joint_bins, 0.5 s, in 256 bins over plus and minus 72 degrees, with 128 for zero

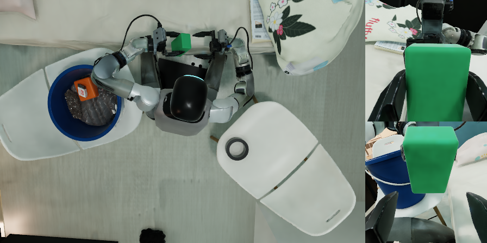R joints -51 -40 22 4 57 21 76, 227 6 682, -24 96 16, 92 27 -29, 78. L joints 101 112 91 -28 -93 -24 -39, 220 61 720, 26 -96 -12, -92 -29 28, 60. Camera 137 26 1908, -18 -3 -98, 22 -98 -1

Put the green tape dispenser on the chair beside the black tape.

126 138 133 116 128 133 110 255 128 128 128 128 128 128 128 62
